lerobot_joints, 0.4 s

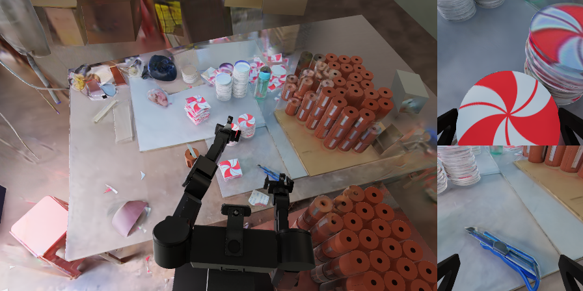R joints 5 6 -1 -106 -6 -1 33, 438 -241 101, 93 -2 -37, -2 -100 0, 99. L joints 56 7 -28 26 20 1 -27, 724 18 105, 76 -23 -60, -29 -96 0, 97. Camera -179 50 1384, 53 2 -85, 6 -100 2
{"right_j1.pos": 4.8, "right_j2.pos": 5.6, "right_j3.pos": -1.4, "right_j4.pos": -105.6, "right_j5.pos": -5.6, "right_j6.pos": -1.1, "right_j7.pos": 32.6, "right_grip.pos": 99, "left_j1.pos": 55.6, "left_j2.pos": 6.7, "left_j3.pos": -28.0, "left_j4.pos": 26.0, "left_j5.pos": 19.7, "left_j6.pos": 1.5, "left_j7.pos": -27.1, "left_grip.pos": 97}

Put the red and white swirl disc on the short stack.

{"right_j1.pos": 4.8, "right_j2.pos": 5.6, "right_j3.pos": -1.4, "right_j4.pos": -105.6, "right_j5.pos": -5.6, "right_j6.pos": -1.1, "right_j7.pos": 32.6, "right_grip.pos": 99, "left_j1.pos": 55.6, "left_j2.pos": 6.7, "left_j3.pos": -28.0, "left_j4.pos": 26.0, "left_j5.pos": 19.6, "left_j6.pos": 1.6, "left_j7.pos": -27.1, "left_grip.pos": 97}
